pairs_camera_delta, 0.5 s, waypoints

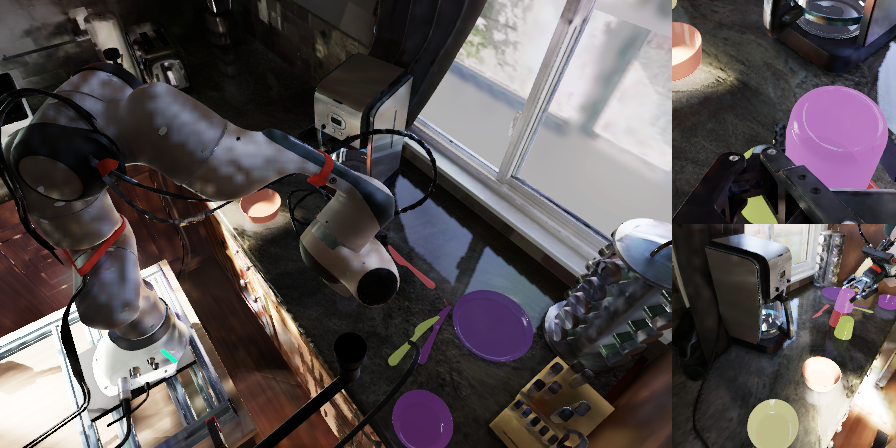R 35 20 984, -10 -24 97, 99 -10 7, 65. Camera 915, 0 -65 -76

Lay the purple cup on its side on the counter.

position x=+49 y=+6 z=-38 rotation rx=-22.9 ry=+2.5 rz=-0.2 grip=-41
